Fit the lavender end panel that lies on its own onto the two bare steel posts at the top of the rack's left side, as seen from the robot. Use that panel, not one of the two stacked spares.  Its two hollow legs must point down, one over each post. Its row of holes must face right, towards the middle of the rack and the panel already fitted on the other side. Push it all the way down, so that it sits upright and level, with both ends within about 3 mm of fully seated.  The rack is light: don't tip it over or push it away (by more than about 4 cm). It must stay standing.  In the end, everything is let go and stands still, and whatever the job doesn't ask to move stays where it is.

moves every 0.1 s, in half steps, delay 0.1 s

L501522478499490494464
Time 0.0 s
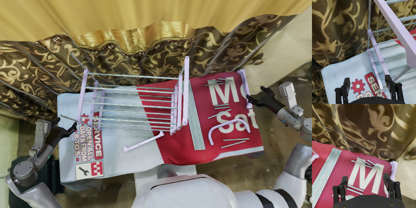C577 R614710313459557572587499550073e616692192 L403715281521558579597500474073e432692161

L503542458496478489464
L503544456496478489476
L516540460498480489493
L529546460496480487500
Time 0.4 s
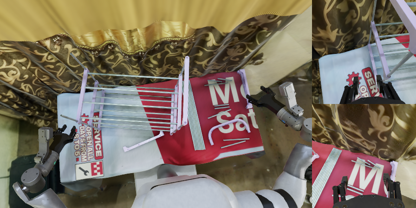C577 R614710313459557572587499550073e616692192 L404724273514558580599492489037e443694157

L537550459496480485500
L542546464496478487500
L548546467494476485500
L545538473496480485500
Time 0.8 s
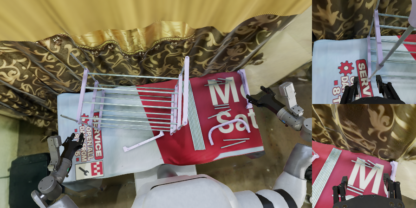C577 R614710313459557572587499550073e616692192 L412734265507560580598482506036e459694152

L544538477496478485500
L550542476494474485500e570482481
L541528484496482487500e536478477
L541528482494482487500
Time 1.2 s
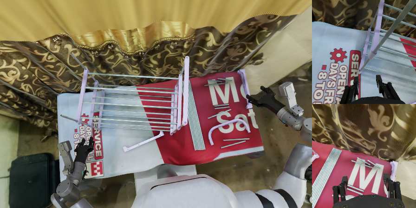C577 R614710313459557572587499550073e616692192 L420741261500562579594473521036e474692150

L548534481493474483500
L555536482493470479500e560476491
L553532486493470481500e523466471
L553532486491472480500
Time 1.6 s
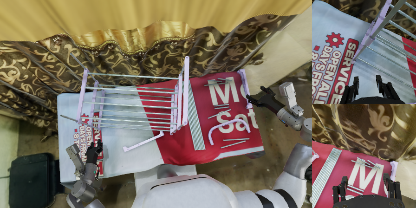C577 R614710313459557572587499550073e616692192 L430749257491567573581462545036e483687147

L551528488491472480500
L546524489491470480500e497478479
L546524489491472480500e495482483
L544522491491474480500
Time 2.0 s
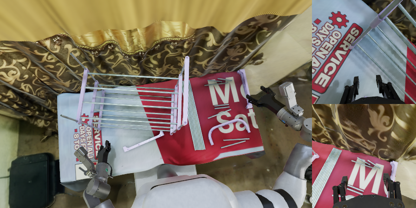C577 R614710313459557572587499550073e616692192 L439754255485574566562455564036e484684144

L541520494491472480500
L537518496491470480500e494500497
L537516496491470480500e490502498
L535516495491472482500
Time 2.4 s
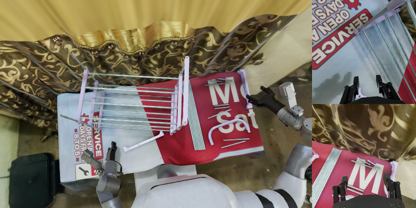C577 R614710313459557572587499550073e616692192 L445758253482580557541453578036e485683144

L535514499493472483500
L534514501493470481500e491514509
L533516499491470480500e486516510
L531516499491472482500
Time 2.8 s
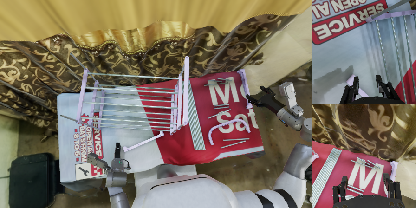C577 R614710313459557572587499550073e616692192 L452762251482586547516455588036e484685146

L530516501491472482500
L533518499491470480500e489520519
L532518501491470482500e485522518
L529520498490472484500
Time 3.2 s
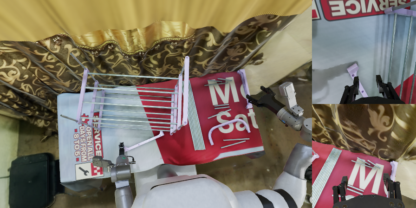C577 R614710313459557572587499550073e616692192 L458766250484592536490462592036e484689149

L528518502492476485500
L522514501494482489500e484516514
L516510502495488493500e474516508
L512510500495490495500
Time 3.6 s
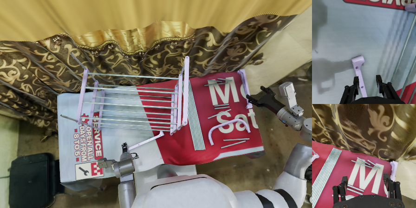C577 R614710313459557572587499550073e616692192 L463769250487595529474469591036e483692153

L512510502497492495500
L510508502499492496500e467512503
L508506501497494495500e451514500
L506506501496496497500
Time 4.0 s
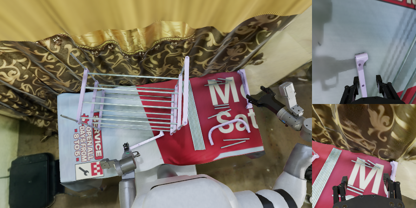C577 R614710313459557572587499550073e616692192 L465771249489596525467472590036e479694154

L508506503498494498500
L510508500499494496500e465508505
L506504501e461508502
hold
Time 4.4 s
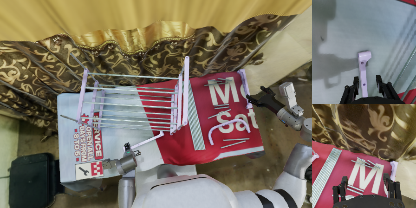C577 R614710313459557572587499550073e616692192 L466772249490597524463474589036e475696154

hold
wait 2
L500518498
L502532498
L503534496e465508507
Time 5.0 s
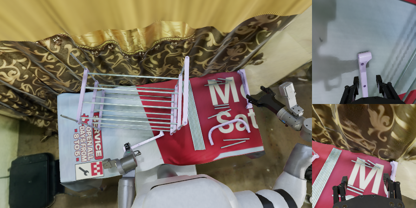C577 R614710313459557572587499550073e616692192 L466775249490596524464474589036e472696155

L500522498498498500500e452508507
L496518501498500502494
L499516506500500502494
L499514504e466506509
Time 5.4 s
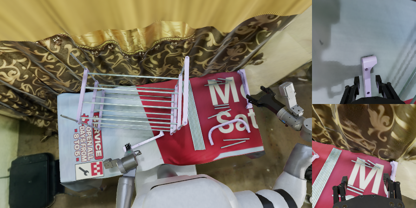C577 R614710313459557572587499550073e616692192 L466779249490597523463475589031e466697156

L499510504e458504508
L495510505
L499506504
L500506502500502500491
